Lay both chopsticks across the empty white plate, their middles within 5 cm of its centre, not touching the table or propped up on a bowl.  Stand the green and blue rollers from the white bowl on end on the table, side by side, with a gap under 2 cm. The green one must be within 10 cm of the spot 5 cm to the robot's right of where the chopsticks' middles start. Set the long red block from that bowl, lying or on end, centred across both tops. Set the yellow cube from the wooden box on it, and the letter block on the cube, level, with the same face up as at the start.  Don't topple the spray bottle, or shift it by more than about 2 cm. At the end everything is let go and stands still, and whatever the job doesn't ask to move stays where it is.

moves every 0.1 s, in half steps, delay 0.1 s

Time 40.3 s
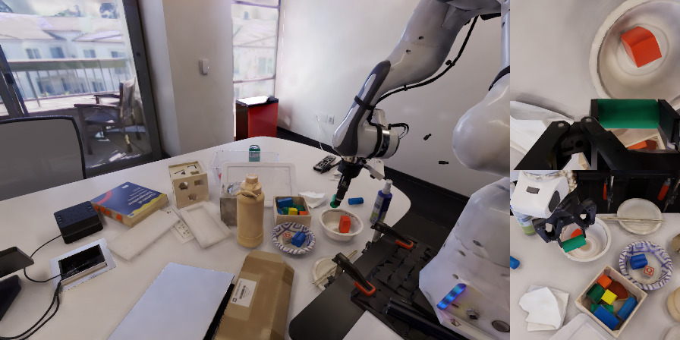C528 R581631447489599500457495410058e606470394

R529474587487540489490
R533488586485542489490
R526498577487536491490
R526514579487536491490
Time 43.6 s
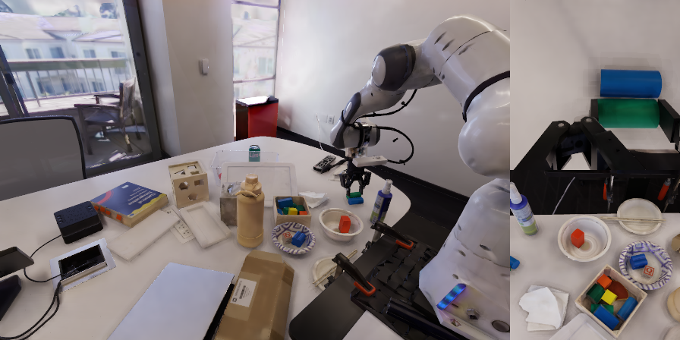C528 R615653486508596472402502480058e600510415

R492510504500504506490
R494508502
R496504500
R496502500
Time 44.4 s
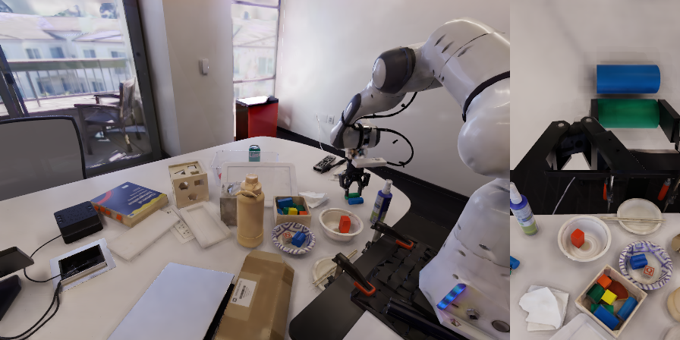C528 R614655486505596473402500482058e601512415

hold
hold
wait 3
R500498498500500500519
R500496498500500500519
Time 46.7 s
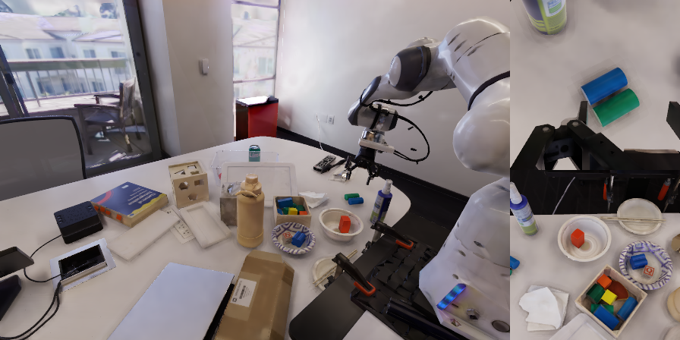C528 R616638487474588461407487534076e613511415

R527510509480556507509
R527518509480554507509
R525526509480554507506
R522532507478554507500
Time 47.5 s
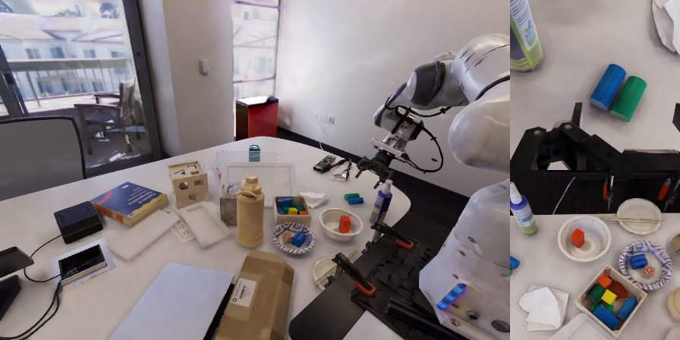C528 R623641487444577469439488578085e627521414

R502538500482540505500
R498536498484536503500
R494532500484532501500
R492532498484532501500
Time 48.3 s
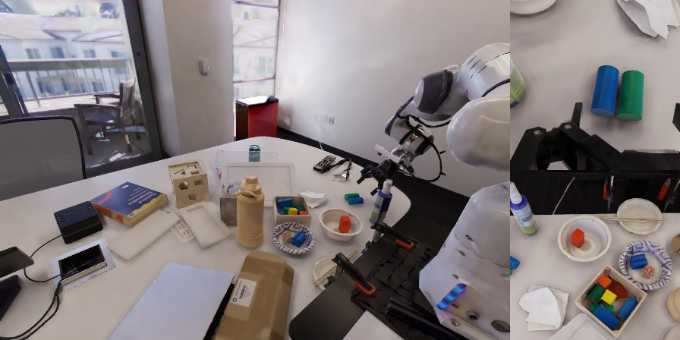C528 R622646486430568480467494594085e633526413

R496530492486530499500
R498526492488522497500
R498520494492514494500
R498516496492510494500
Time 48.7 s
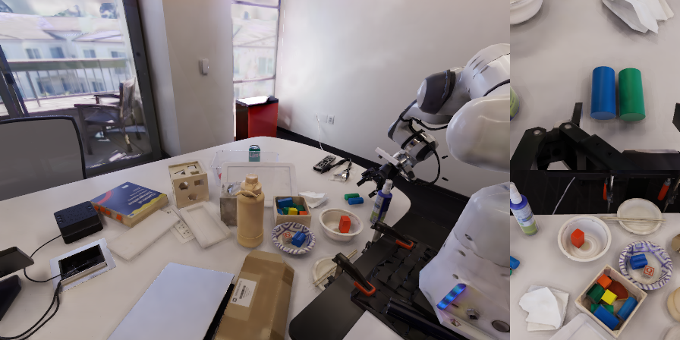C528 R622648486426566485478497597085e634526412

R500516494494508494500
R500514494494508494500
R502514494494506494500
R500508494496504496500
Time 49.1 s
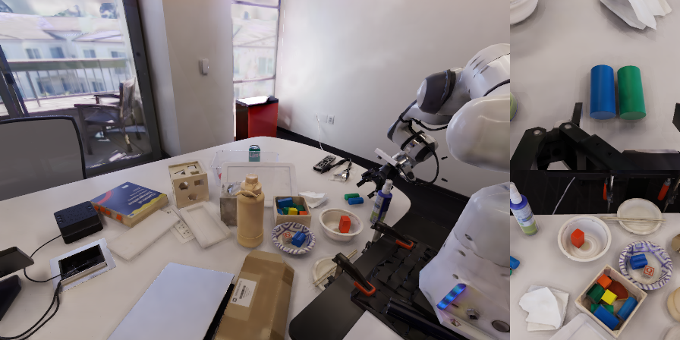C528 R621650486426566486481499598085e634526412

R500502496
hold
R500496498
R500496500
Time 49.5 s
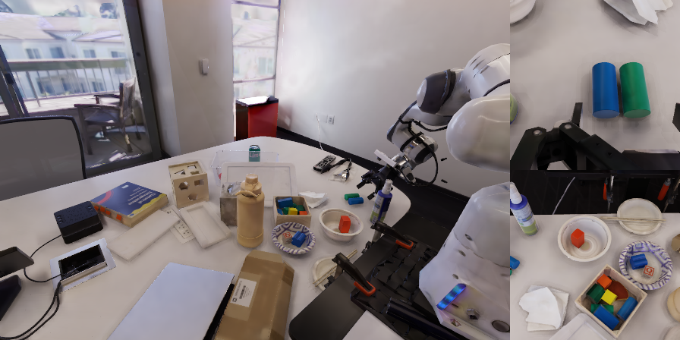C528 R621651486427567487482500598085e634526413

R500496498
hold
hold
hold
hold
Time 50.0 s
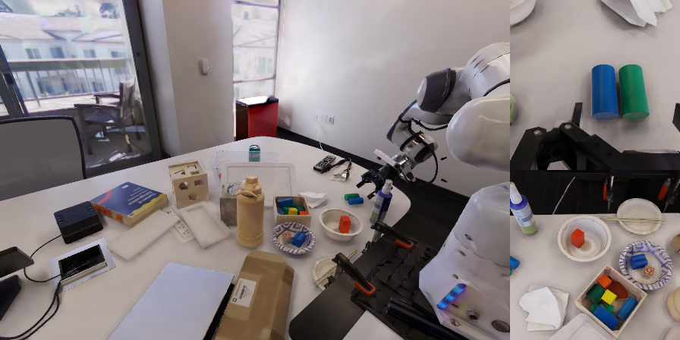C528 R621650486427567487482500598085e634525413

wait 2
R496512496
R488520493
R488522493
R484524495
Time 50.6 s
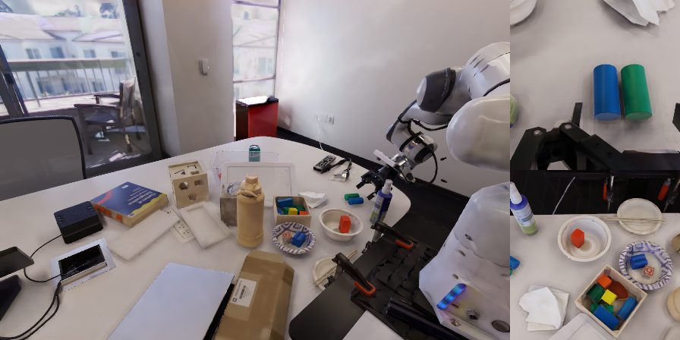C528 R621651485427567486482501598085e634525413

R482522497
R484522499
R482522501
R482522503
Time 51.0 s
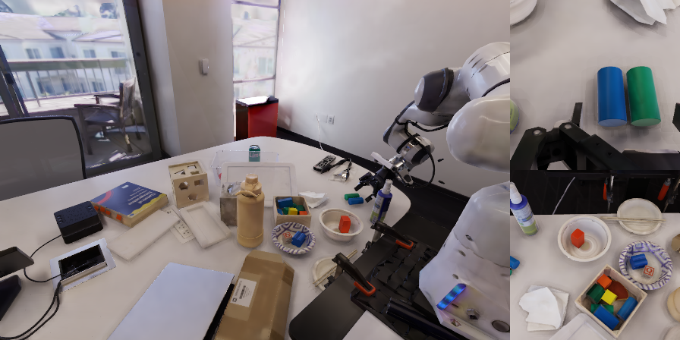C528 R618653484428568485482502598085e632525413

R484520505
R484520505
R486522507
R488520507
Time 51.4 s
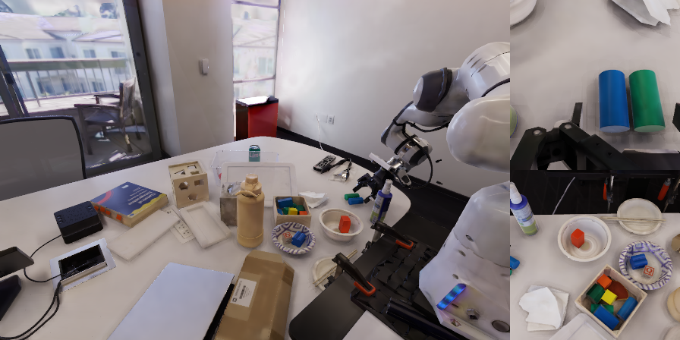C528 R617654483428568485482502598085e632525413

R490518509
R492514508
R494514508
R494512508
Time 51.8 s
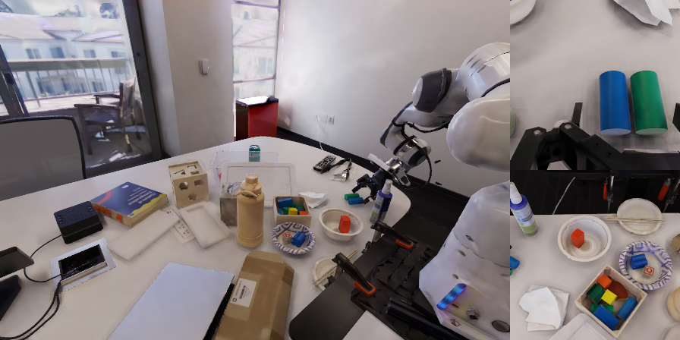C528 R616655483428568485481502598085e631525413

R494512508
R495512510
R499510510
R501506510
R503502510
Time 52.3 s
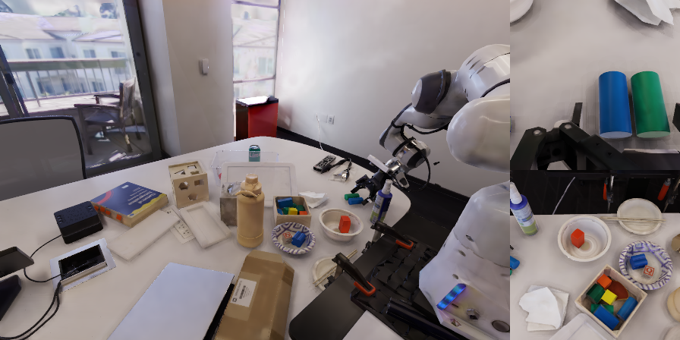C528 R615657483428567486482501598085e631526413

R504498508
R502498504
hold
hold
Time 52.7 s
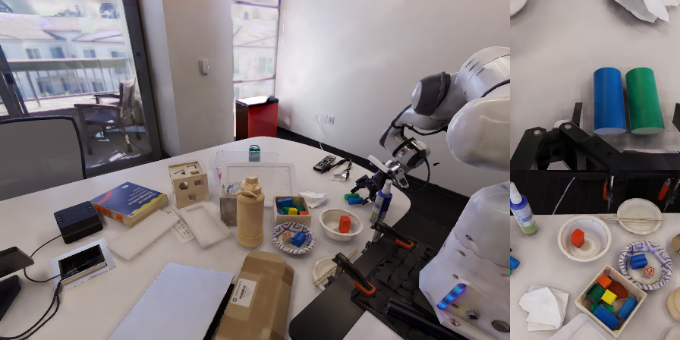C528 R616657484427567487482500598085e632528413

R498498496
R498498496
R498496496
R500496496
R500496496
R500496496
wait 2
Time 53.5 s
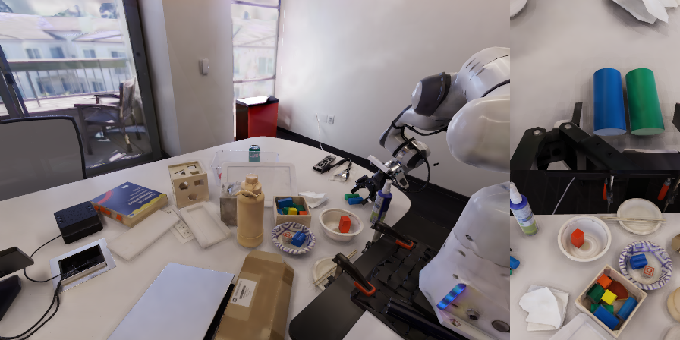C528 R615657484427567487482500598085e632528413

hold
hold
R502498500500498500460
R502498500500498500460
R502498500500498500460
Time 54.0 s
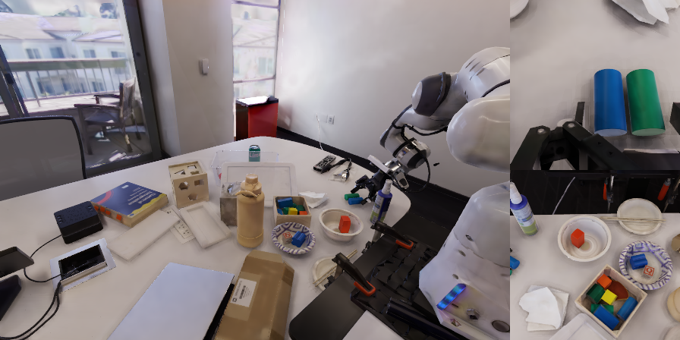C528 R615657484427567486482500598076e632528413

R502500500500498498460
R502502498500498498460
R502502498500498498460
R502496496500498498460
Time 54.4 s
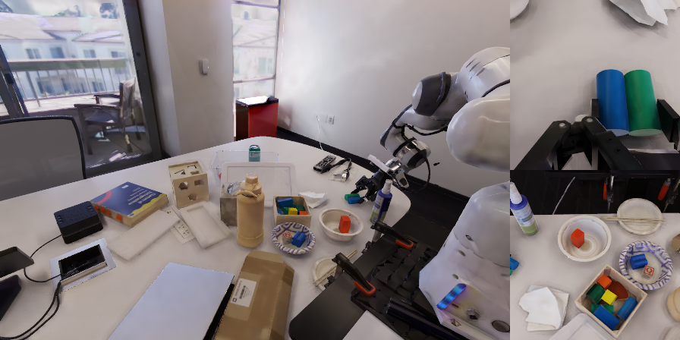C528 R615656484427567486482500598057e632528413

R502490494500498498460
R500484494
R500478492
R500472492
R499468488
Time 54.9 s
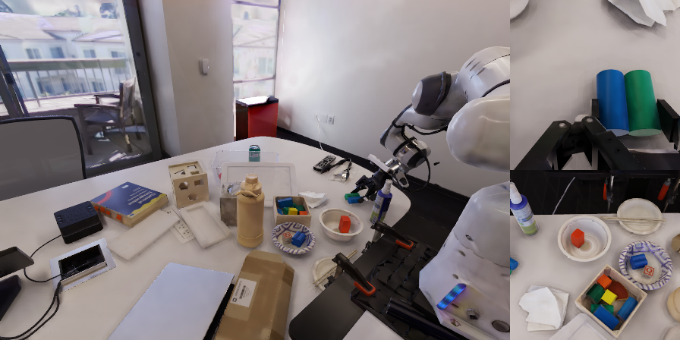C528 R615656485427567487482499598057e632527413

R497466486
R497464482
R497464482
R497464480
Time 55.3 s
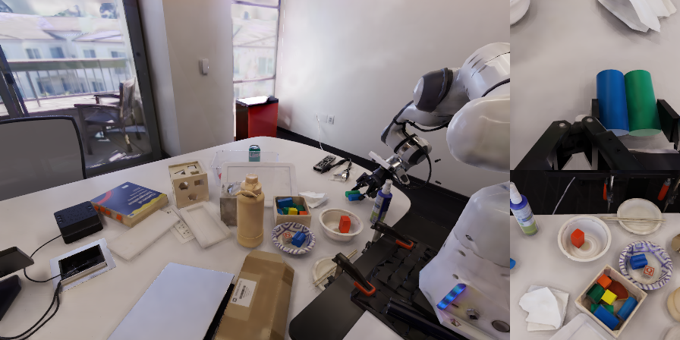C528 R616653486427567487482499598057e632525413

R497464480
R497466480
R495468476498500492490
R494472470499500486490
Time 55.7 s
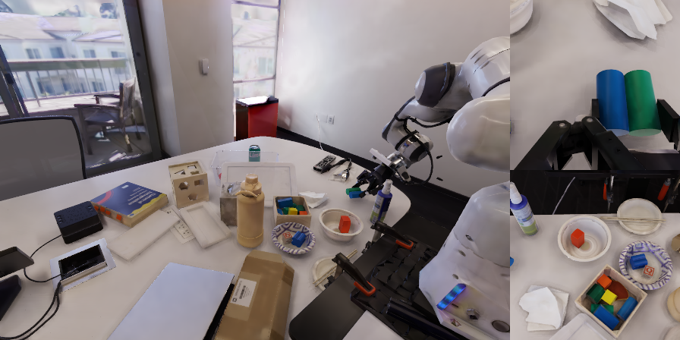C528 R616649486427567487482499598057e631521413

R494474468502500472490
R496476468506500458490
R494472468507498448490
R494466466507498442490
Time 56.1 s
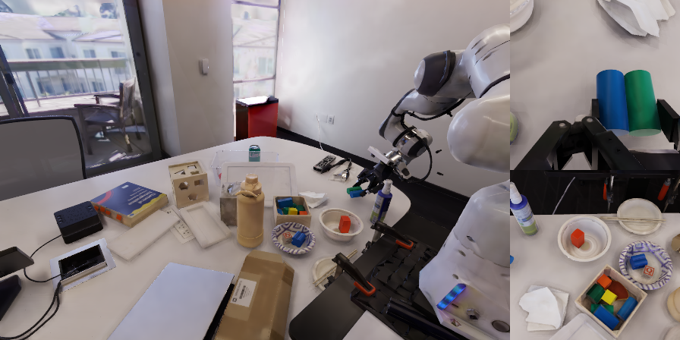C528 R616648485434574489482499598057e627513413

R496462464507500440490
R500460464507502440490
R500464460507504442490
R502470458509504441490
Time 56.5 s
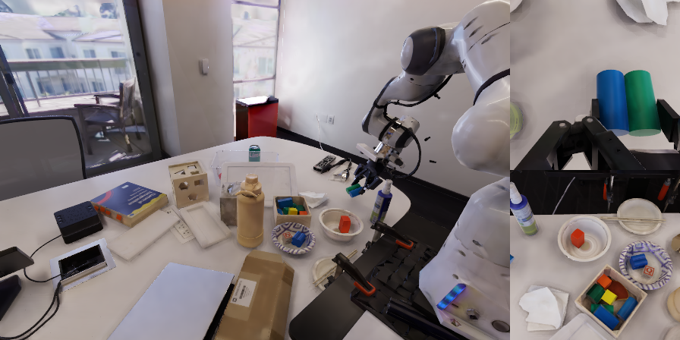C528 R615645484457590492479499598057e614500412

R504482460509504443490
R506494464509504443490
R508500471509504443490
R511506479511506441490
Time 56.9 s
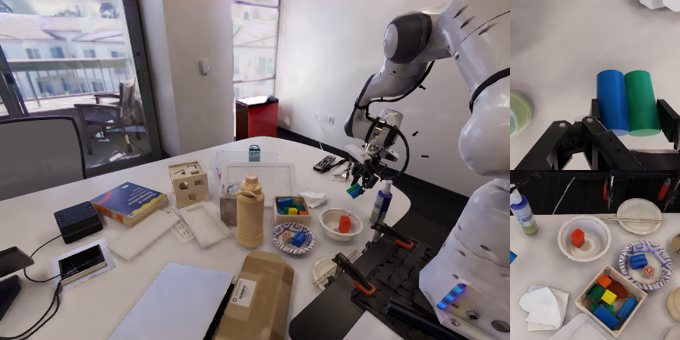C528 R614644482483598496479500598056e599494409

R513506489513504441490
R514510499513504441490
R516514507515502441490
R517516515515502441490
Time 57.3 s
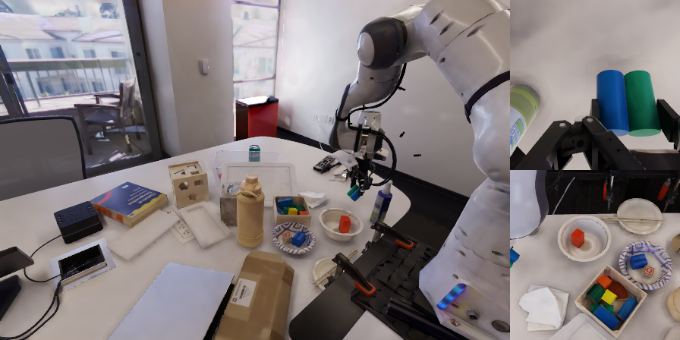C528 R614645480509600500480502598056e582496406

R517516521517502441490
R515516525517500441490
R514512527516500455490
R512512529516498457490
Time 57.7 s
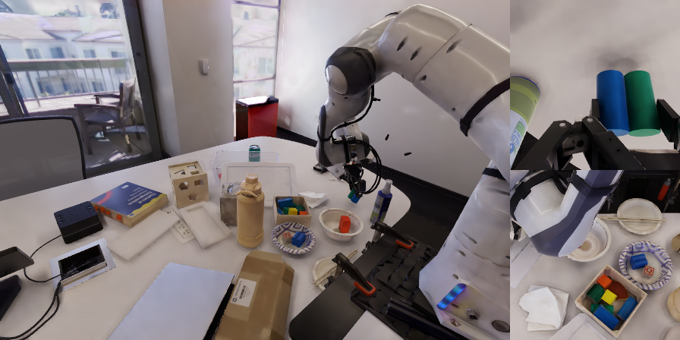C528 R614647481535594503481503598056e563506401

R514514529514500459490
R516510527512500463490
R515512521512500461490
R513512517512500459490
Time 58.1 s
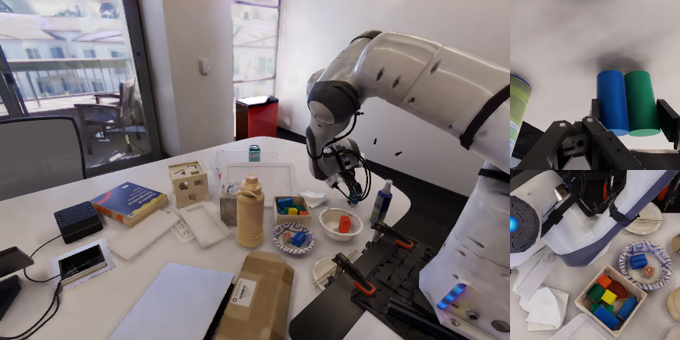C528 R615649482551585508481502598056e552518395

R513512515512500461490
R509508516510498471490
R507504516507498482490
R509498516505498490490
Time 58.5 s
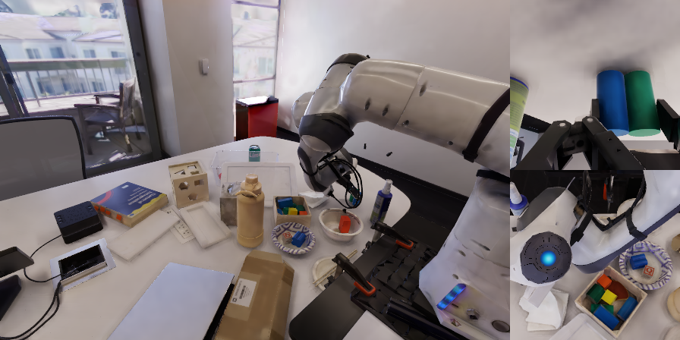C528 R616651482564576511481502598056e546529389

R507496514
R507496512
R503496510
R500498508
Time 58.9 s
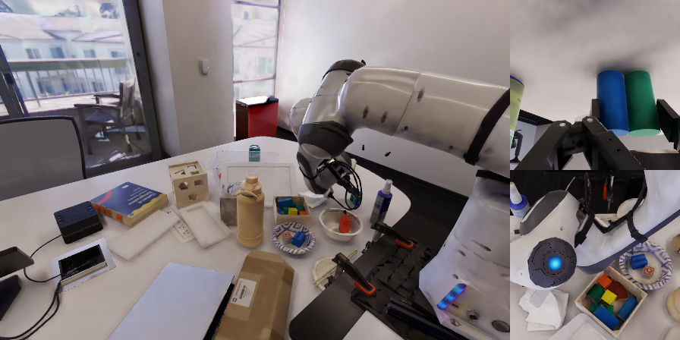C528 R617651483566574512481501598056e545532388

R500500506
hold
hold
hold
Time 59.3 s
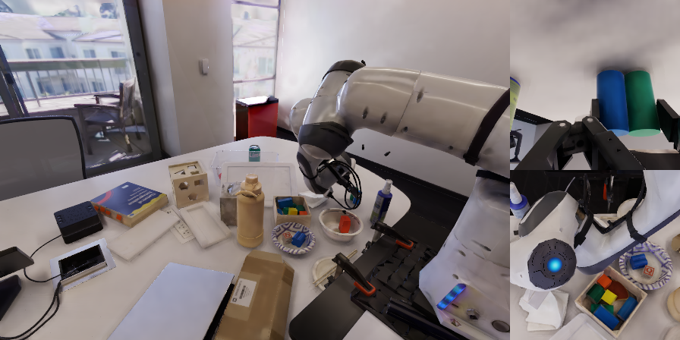C528 R617651484567574513481501598056e545532388

hold
hold
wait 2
R500500498500500500528
R500500498500500500528
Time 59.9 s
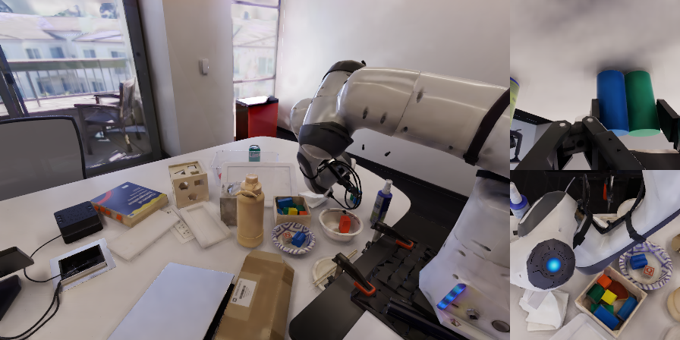C528 R617651484567574513481500598056e545532388

R500500498500500500528
R500500498500500500520
R500500498500500500510
hold
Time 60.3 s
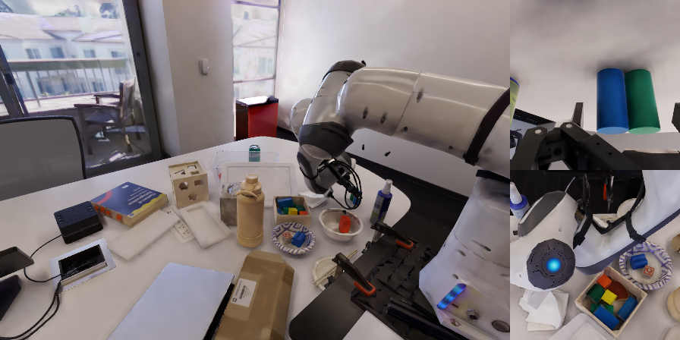C528 R617651484567574513481500598084e545532388

R492490496
R486480493
R477470491e489466491
R471462488e487456487
R471456478
R472452467
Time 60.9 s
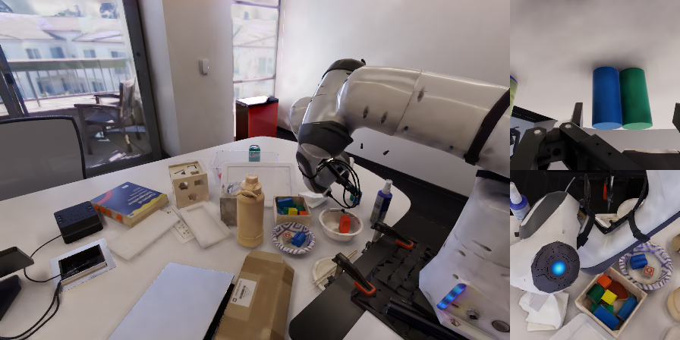C528 R615649485567573514480500598085e544531387

R477444443
R480438423
R475436405497506516500
R468436396496508528500
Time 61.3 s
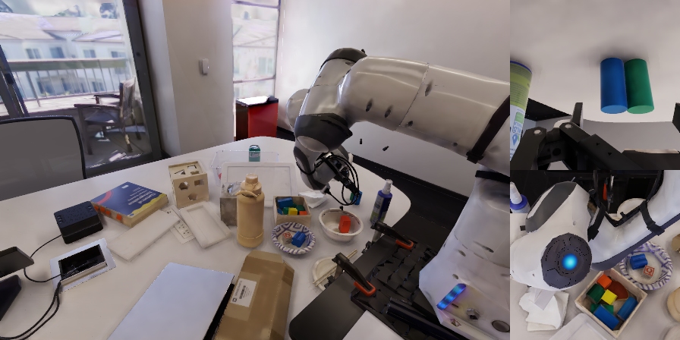C528 R612643481568572513481500598085e542524384

R469446412496506532500
R463452408494506542500
R455456402495506548500
R457466414494506544500
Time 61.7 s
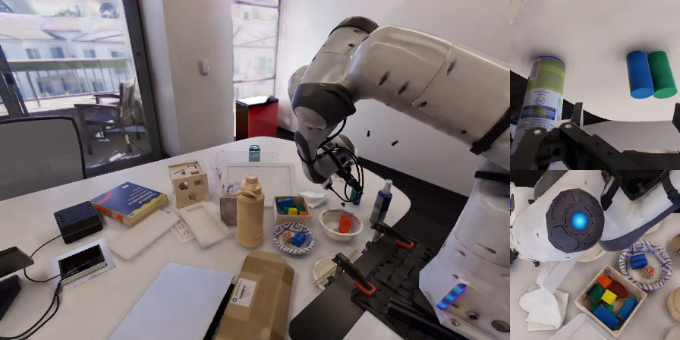C528 R609636471561579510485499599085e541511380

R453466408495506548466
R451466405495506552466
R455472416497504546470
R453472408497506548481
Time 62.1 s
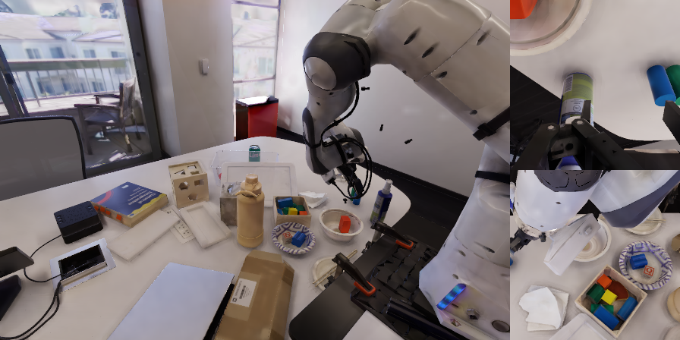C528 R605633460546588506489499599065e547494380

R449472405499506550491
R455476414498504544500
R455484410501504546500
R455490410501506546500
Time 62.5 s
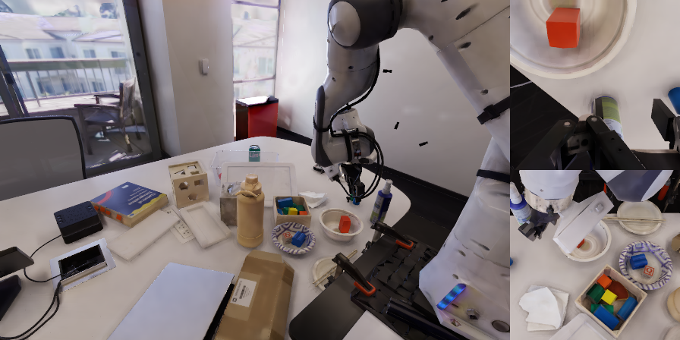C528 R599632450529596502493500600051e559481382

R462494420500504540500
R468500434502504534500
R473504447502502528500
R475510453503502524500
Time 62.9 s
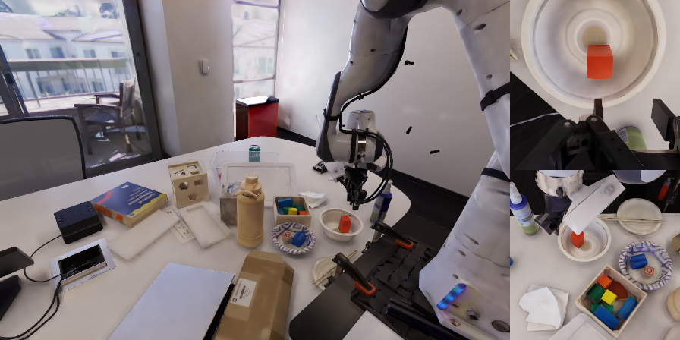C528 R593634440510599500497501600051e573473386

R482512459503502518500
R492506468503500512500
R497504476502500506500
R499506482
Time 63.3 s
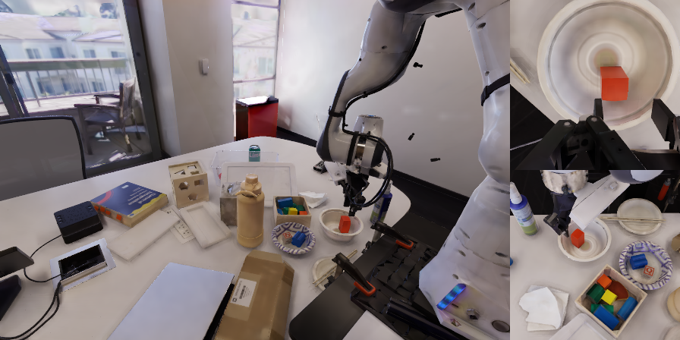C528 R590637436501600499498501600051e582473391

R497508482
R497512484
R501518484
R503522486
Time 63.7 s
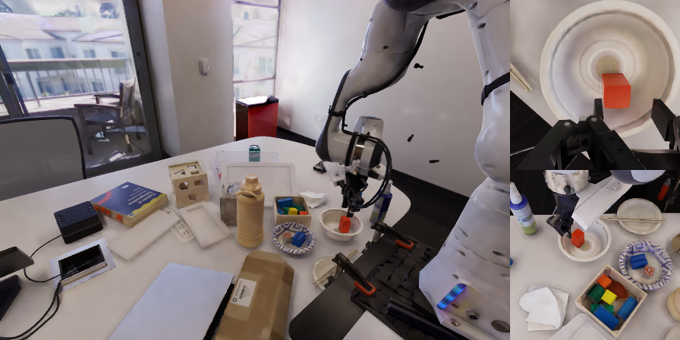C528 R588638435499600499499500600051e583473392

R505520488
R508516492
R510512493
R510508495
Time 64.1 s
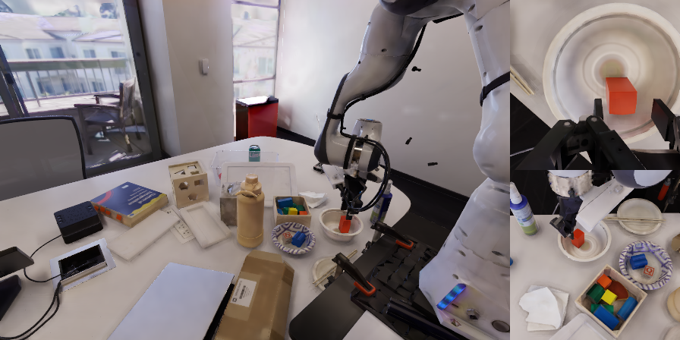C528 R587640434499600499498501600051e583474393

R510506495
R508506496
R506504496
R504502498
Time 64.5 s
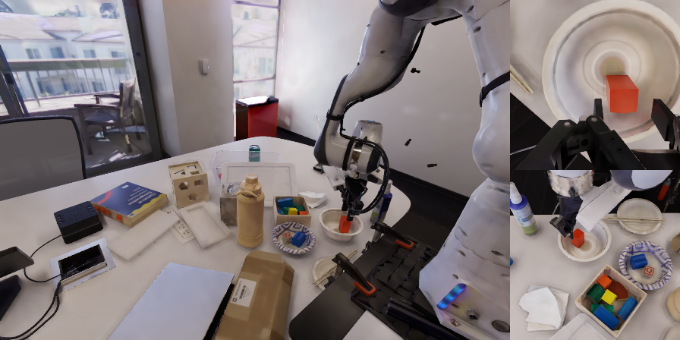C528 R588641434500600500498500600051e583475394

R502500498
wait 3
R496510502
R494518504498498500500
R492524506
